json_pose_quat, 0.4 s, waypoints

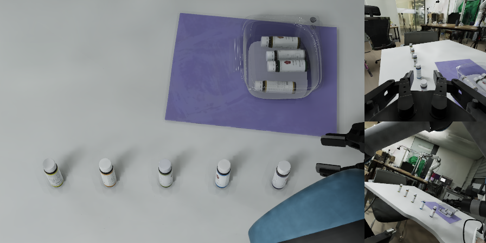R 553 -262 155, 24 92 -31, 97 -26 0, 42. Camera 150 -34 1007, 48 0 -88, 1 -100 0
{"arm": {"position": [0.553, -0.262, 0.155], "rotation": [0.358, -0.642, -0.493, -0.466], "gripper": 0.042}}

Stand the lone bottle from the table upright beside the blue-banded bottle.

{"done": true}
